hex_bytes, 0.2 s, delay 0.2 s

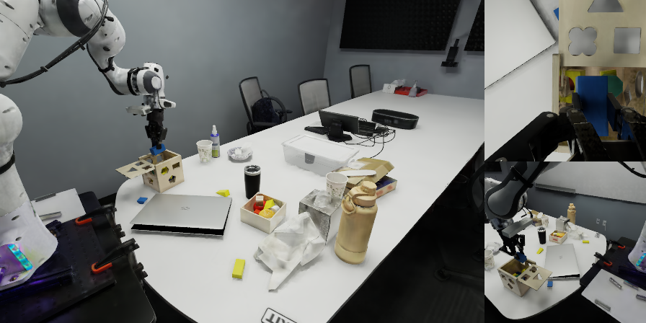R -391 433 1043, -5 97 -22, -79 9 61, 30. Camera 639, -1 44 90, 100 1 0

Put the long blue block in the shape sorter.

7FE7FC803800800800FFD
